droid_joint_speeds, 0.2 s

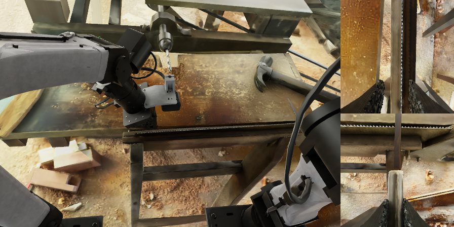R joints -80 78 38 -44 -37 -81, 137 -409 64, 61 4 -80, 4 -100 -1, 15. L joints -33 93 58 -41 20 51, 241 -3 77, 1 -41 -91, -100 -5 1, 27. Camera -86 5 585, 57 -9 -82, -8 -100 5

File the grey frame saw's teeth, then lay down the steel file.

[-0.02, 0.01, 0.00, 0.01, 0.00, 0.01, 1.00, -0.01, 0.03, -0.11, 0.13, 0.00, -0.01, 0.72]
